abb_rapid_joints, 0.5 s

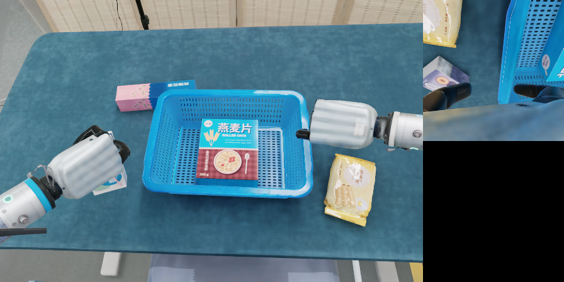R joints 16 -102 84 -71 -52 -65 -137, 399 -151 134, 37 9 -92, -3 100 9, 49, tips -8 92 121, -21 132 141, -24 80 87, -36 83 68, -53 81 63. L joints 33 -79 -63 -120 15 -28 191, 300 276 205, 65 36 -67, 42 -90 -8, 61, tips 4 85 128, 19 137 143, 23 75 89, 35 81 71, 51 82 61. Camera 3 -1 712, 53 10 -84, 8 -99 -7
T_ROB_R: MoveAbsJ [16.5,-101.6,83.6,-71.0,-52.2,-64.8,-137.5], vmax, fine, tool0;
T_ROB_R: g_MoveTo 48.7;
T_ROB_R: Set_thumb [-7.9,92.0,121.3];
T_ROB_R: Set_index [-21.2,132.4,140.5];
T_ROB_R: Set_middle [-23.8,79.8,86.5];
T_ROB_R: Set_ring [-35.5,82.7,67.9];
T_ROB_R: Set_little [-52.9,81.3,63.2];
T_ROB_L: MoveAbsJ [33.4,-78.7,-62.6,-120.2,15.5,-27.6,191.3], vmax, fine, tool0;
T_ROB_L: g_MoveTo 61.2;
T_ROB_L: Set_thumb [3.8,85.1,127.6];
T_ROB_L: Set_index [18.9,136.8,142.9];
T_ROB_L: Set_middle [23.0,75.4,88.7];
T_ROB_L: Set_ring [34.7,81.2,71.0];
T_ROB_L: Set_little [50.7,81.7,61.0];

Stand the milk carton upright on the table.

T_ROB_R: MoveAbsJ [18.1,-102.4,82.9,-69.9,-52.9,-68.9,-143.3], vmax, fine, tool0;
T_ROB_R: g_MoveTo 46.4;
T_ROB_R: Set_thumb [-8.1,91.5,121.9];
T_ROB_R: Set_index [-21.1,133.3,140.6];
T_ROB_L: MoveAbsJ [46.3,-107.1,-64.3,-88.1,22.7,-59.9,222.4], vmax, fine, tool0;
T_ROB_L: g_MoveTo 16.8;
T_ROB_L: Set_thumb [3.8,85.0,127.7];
